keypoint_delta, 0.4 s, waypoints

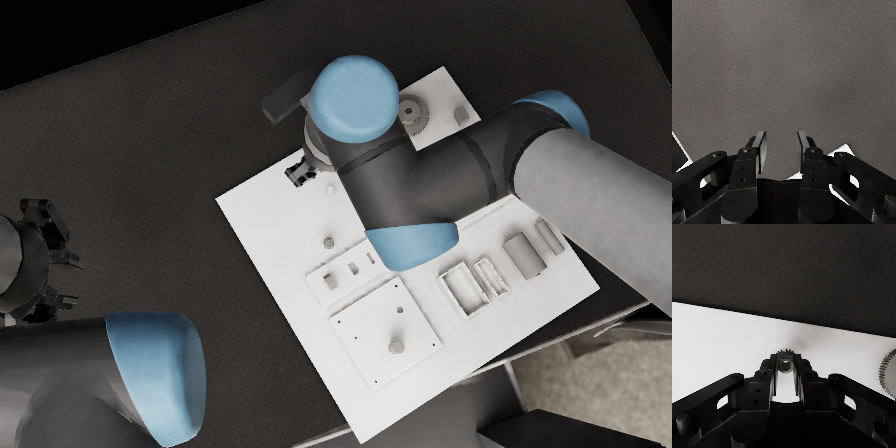R -14 775 252, -11 99 13, 76 0 65, 14. L -273 608 69, 0 100 0, 6 0 100, 28. Camera 833, 0 98 21, 100 0 0

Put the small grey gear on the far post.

R494502507518501501497501482 L500500500500500495500500504
